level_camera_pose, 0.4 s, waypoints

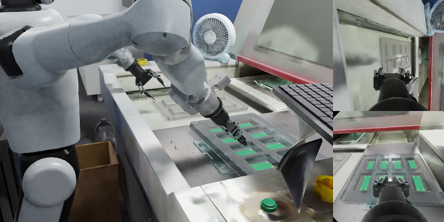R 235 463 889, 61 74 27, 36 4 -93, 21. L -35 457 1356, 65 74 16, 72 -67 17, 71. Camera 555, 0 37 93, 100 1 0
R559616472561574527536504407021 L491614589565574516572433517071

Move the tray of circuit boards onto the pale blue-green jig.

R559617472562574526535504406040 L489602588565574515573433516070
